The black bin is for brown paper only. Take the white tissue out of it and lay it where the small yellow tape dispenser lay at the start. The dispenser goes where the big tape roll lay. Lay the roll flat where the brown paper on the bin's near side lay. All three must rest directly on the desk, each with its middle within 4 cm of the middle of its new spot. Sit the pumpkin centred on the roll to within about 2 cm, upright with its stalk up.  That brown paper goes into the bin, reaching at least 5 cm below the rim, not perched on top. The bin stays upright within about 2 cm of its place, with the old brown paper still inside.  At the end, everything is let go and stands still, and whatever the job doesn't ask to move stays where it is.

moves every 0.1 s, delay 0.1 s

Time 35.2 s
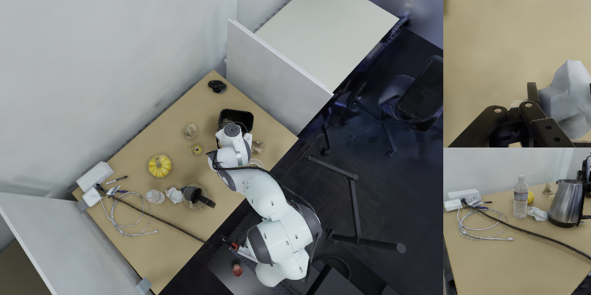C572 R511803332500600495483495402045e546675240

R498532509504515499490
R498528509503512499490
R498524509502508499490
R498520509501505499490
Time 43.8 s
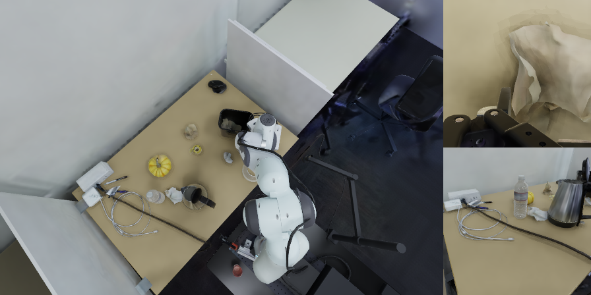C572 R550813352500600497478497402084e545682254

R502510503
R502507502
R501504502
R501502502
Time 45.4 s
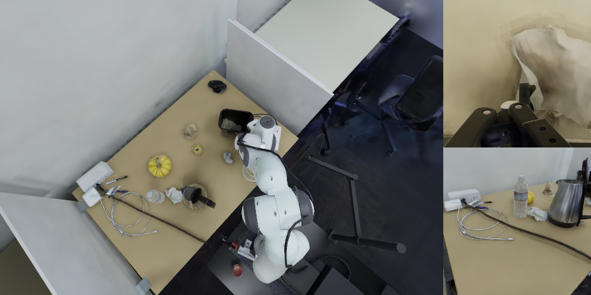C572 R551816353500600500478500402057e544683255

R499498499
R499498499
R499498499
hold
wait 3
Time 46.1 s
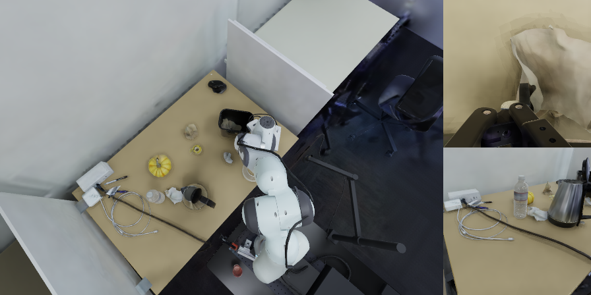C572 R550816352500600500478500402057e544683255

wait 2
R502486492
R503471485
R502451475500499500490
R499435466499499501490
R493423466499498501490
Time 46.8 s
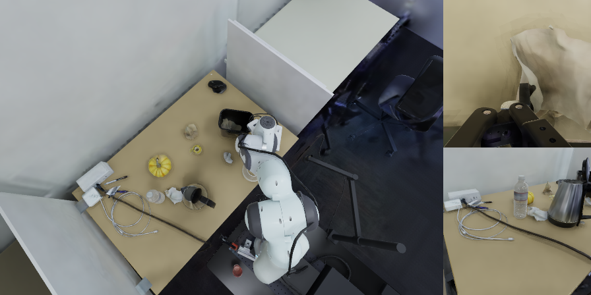C572 R551809350502600500480501402057e548679249

R489418469
R482419482500499502490
R478422494500499501490
R472431513499499500490
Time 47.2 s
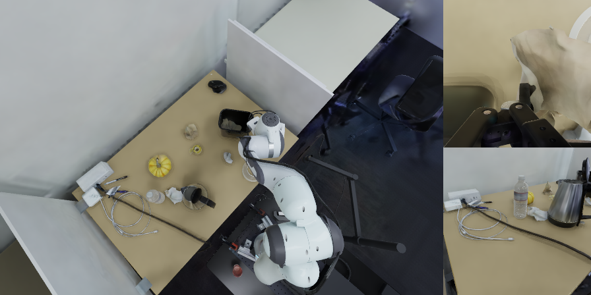C572 R547786343500600501483501401056e559672234

R468438530499499499490
R468456542499499497490
R469472548498499497490
R469485550497500497490
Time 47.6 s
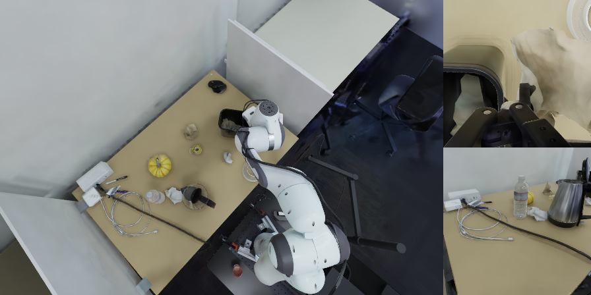C572 R539766348498600503486502401056e560672231

R476496542497500498490
R477502545497499498490
R476505547497498499490
R475505549497498499490
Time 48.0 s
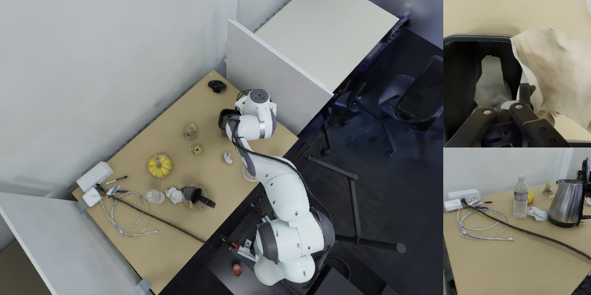C572 R532763358500600502486502401056e552674239

R479505544497498499490
R481509541497498499490
R484511537497497500490
R485511534498497500490
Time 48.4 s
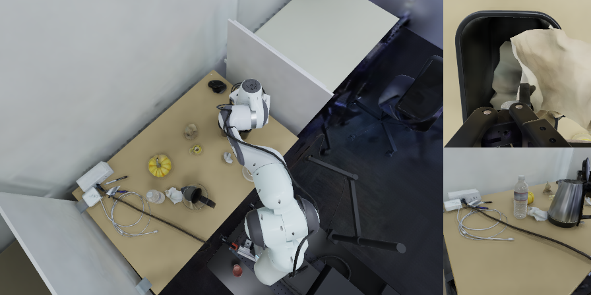C572 R527763366501600502486502401056e546679247

R487510530498498501490
R487509526498498501490
R488508522498498501490
R489508520498498501490
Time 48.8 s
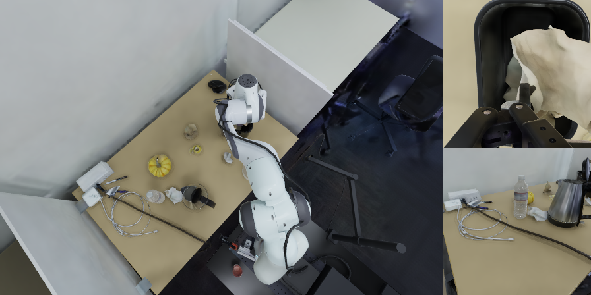C572 R525765374501600502487502401056e542683254

R490508518498498501490
R490508517497498501490
R490508517497498501490
R490508515498498502490
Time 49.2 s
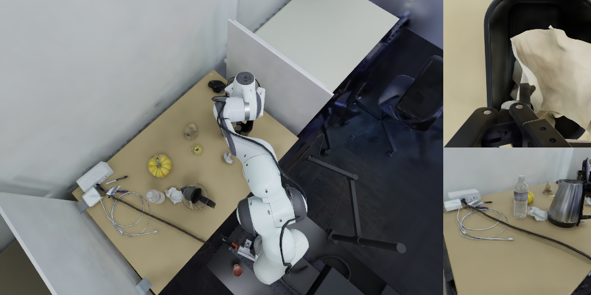C572 R523766377502600502487502401056e540685257

R492508513498498502490
R493507510498498502490
R494506508498498502490
R493506507498498502490
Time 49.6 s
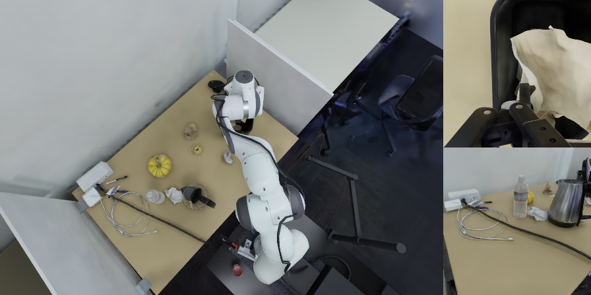C572 R523766378502600502487502401056e539687259

R493506507498498502490
R495505507
R497504506
R498502504
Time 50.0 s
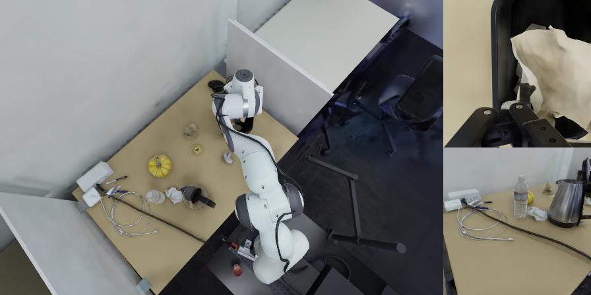C572 R521768379500600500488500401056e539688260

R499499502
R499498500
R500497498
R500498498
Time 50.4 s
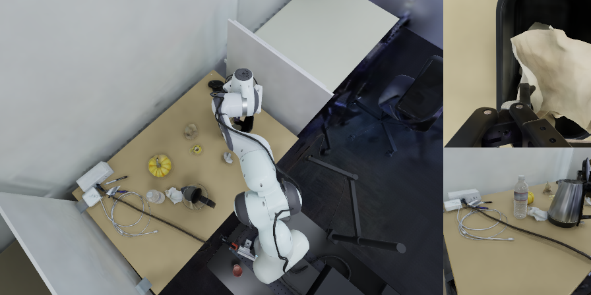C572 R521768381500600500489500401056e538690262

R501499497
R501499497
R501499497
R501499497
R500499497
R500499497
R500500497
R500500497
R500501497
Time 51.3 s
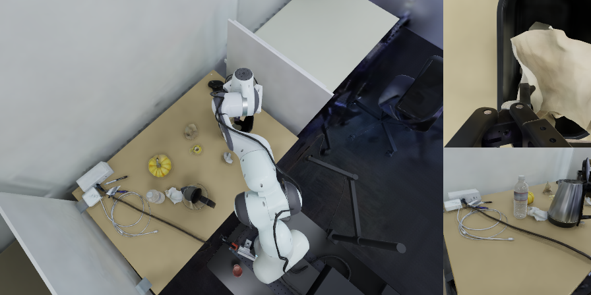C572 R521768381500600500489500401056e538689262

R500501498
hold
hold
hold
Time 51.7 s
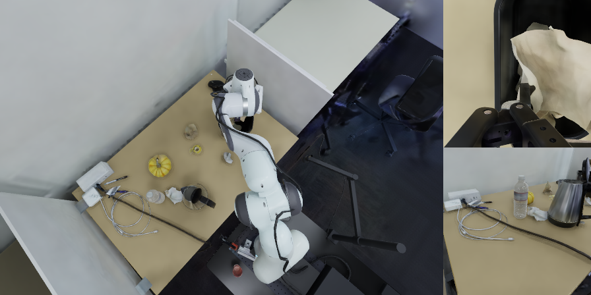C572 R521768380500600500488500401056e538689261

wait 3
R500511501
R500522501
R500532501
R501537502
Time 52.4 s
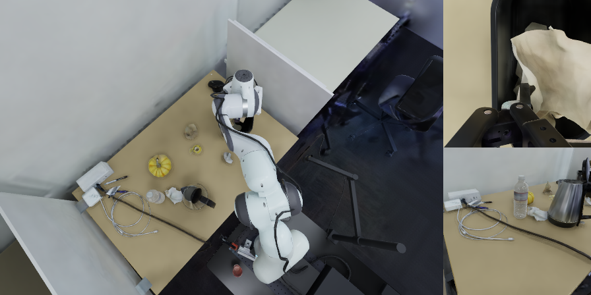C572 R521770379500600499488499401056e538689261

R501539503
R501538505
R500529506
R499526507
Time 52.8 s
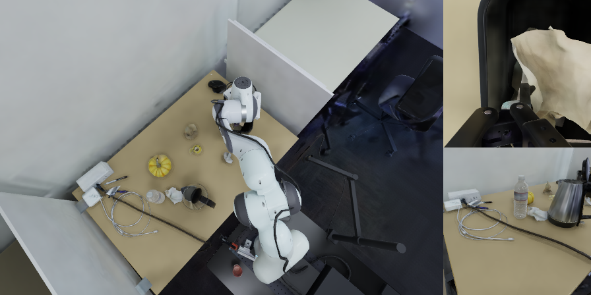C572 R521780378500600499488499401056e538690262

R499522507
R499521508
R500519508
R500516508
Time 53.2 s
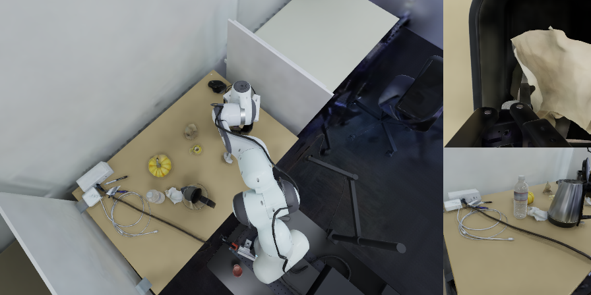C572 R521786378501600499488499401056e537691263

R500514508
R500514507
R500515507
R500516507
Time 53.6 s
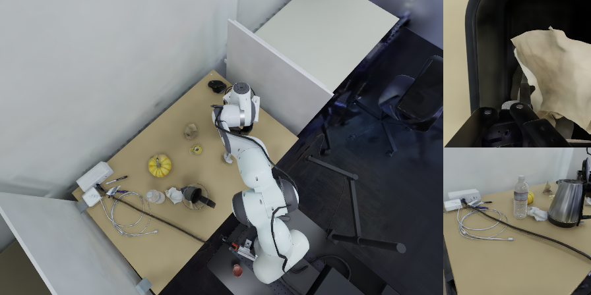C572 R521789378501600499487500401056e536691263

R500514507
R500511507
R500508507
R500506508
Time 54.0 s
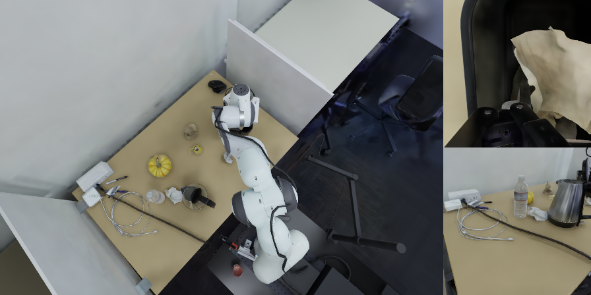C572 R521791378501600499488500401056e536692264

R501505507
R501503506500499500514
R500501505500499500511
R499499505500500500511
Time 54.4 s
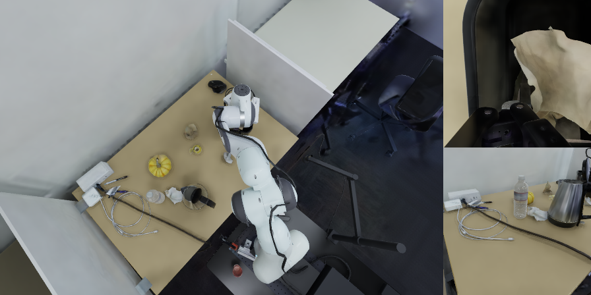C572 R521793379500600500488500401058e536693265

R499498504500500500506
R499499502
hold
hold
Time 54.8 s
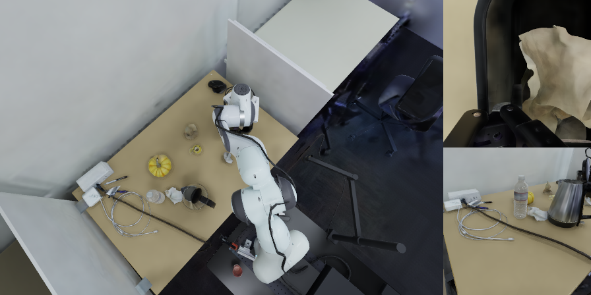C572 R521793380500600500489500401067e536693265

R500500498
R501499497
R501499497
R501499498
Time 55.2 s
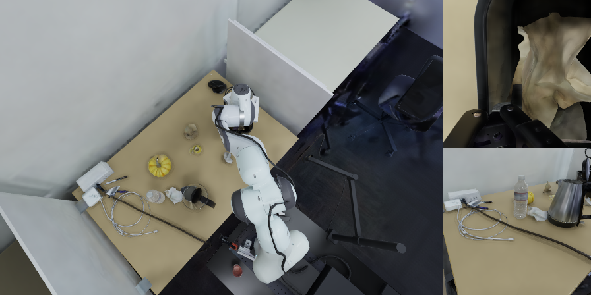C572 R521793381500600500489500401067e535694265

hold
hold
hold
R500484499
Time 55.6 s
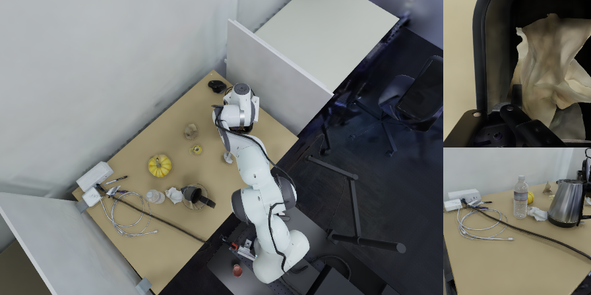C572 R521793380500600500489500401067e536693265

R500469499
R505457488500502500500
R512449475501504499500
R517456461501506499500
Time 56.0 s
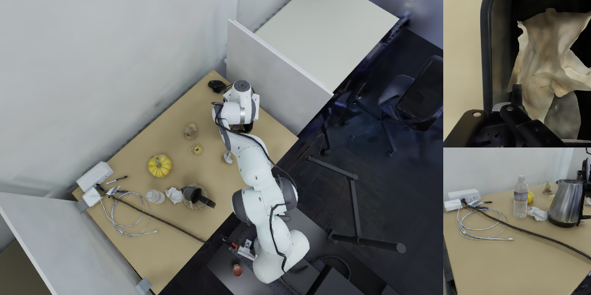C572 R521786380499600499489499401067e537692264

R519466450500507498500
R518478441500507498500
R514489450500506498500
R512496448500506498500
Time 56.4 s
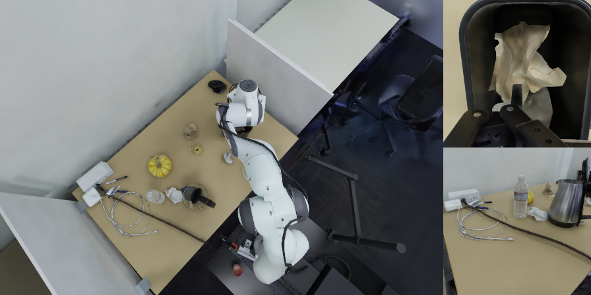C572 R525775371498600499484499401067e542684255

R511500448501506498500
R511502444502507498500
R508502454503505498500
R507507453503505499500
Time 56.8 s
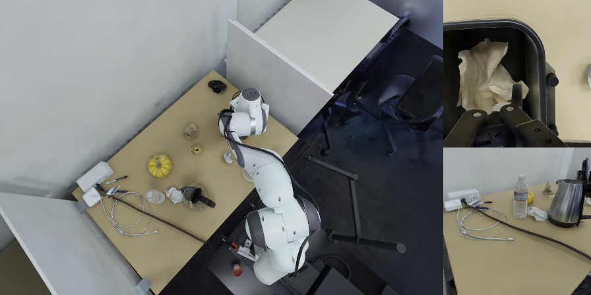C572 R527774361499600497480497402067e546678247

R507512451503506499500
R507517447503506499500
R506514457503505499500
R505517457503505499495
